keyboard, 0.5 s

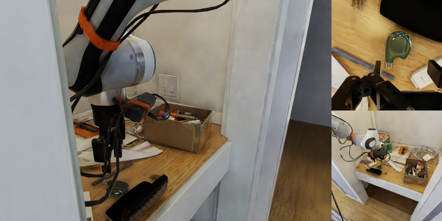R -139 323 509, 0 100 0, -19 0 -98, 70. Camera 413, 0 33 94, 100 0 0

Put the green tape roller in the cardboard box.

> d4 f42 s1 e2
